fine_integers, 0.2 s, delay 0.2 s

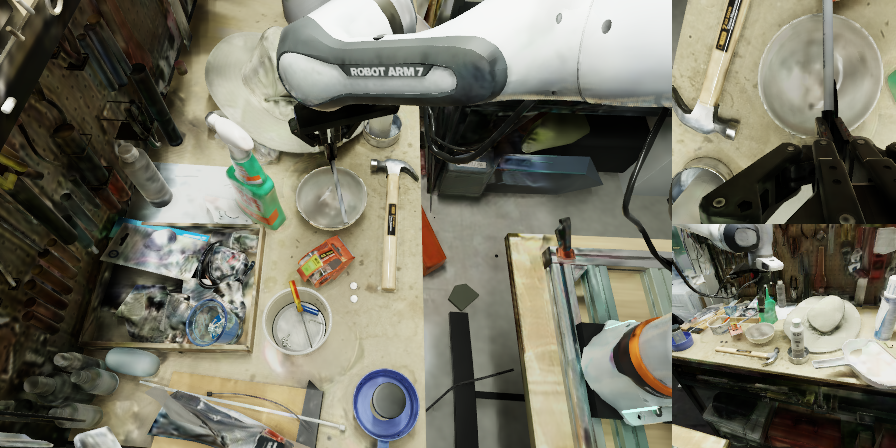R 558 -299 160, -6 12 -99, 94 33 -2, 9. Camera 508 162 790, 4 -45 -89, -100 -8 -1
55845,-29907,16041,-17442,-24636,-964,864

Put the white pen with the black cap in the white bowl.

58788,-34136,12308,-17537,-24388,-1398,16
